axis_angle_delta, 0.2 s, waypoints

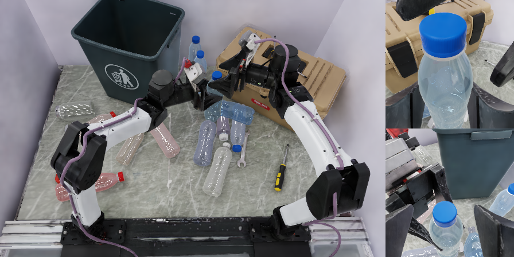R 380 -89 353, 44 89 -11, 90 -44 -1, 81. L 383 -90 268, 33 -94 1, -94 -33 2, 49. Camera -175 14 957, 52 -3 -85, -2 -100 3

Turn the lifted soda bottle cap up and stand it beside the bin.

right position: -1.2 -2.1 -0.1; rotation: -0.13 -0.20 -0.97 0.2; gripper: 8.2
left position: 1.1 2.0 -1.2; rotation: 0.05 0.01 1.00 10.3; gripper: 0.7
